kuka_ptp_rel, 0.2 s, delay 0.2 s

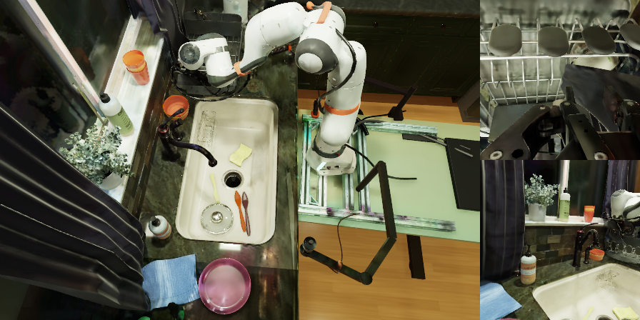R joints -14 10 -1 -117 -54 138 106, 612 -266 206, 19 -62 -76, 98 15 12, 35. Camera 261 698 1221, 7 -45 -89, -99 -14 -1

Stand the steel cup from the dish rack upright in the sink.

PTP_REL {A1 -0.16, A2 0.11, A3 0.19, A4 0.10, A5 -0.03, A6 -0.04, A7 0.01}
GRIP(34.7)
